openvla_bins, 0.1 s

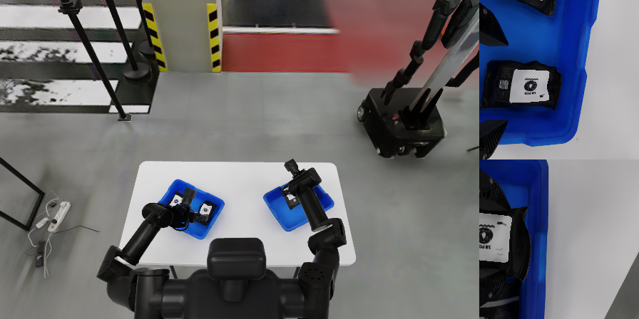R 264 171 1499, -16 32 93, 86 -43 29, 67. L -208 279 1440, 25 14 96, 93 24 -28, 88. Camera 1431, 0 -57 -82

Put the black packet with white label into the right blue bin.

130 132 135 128 128 129 66 128 128 128 128 128 128 216
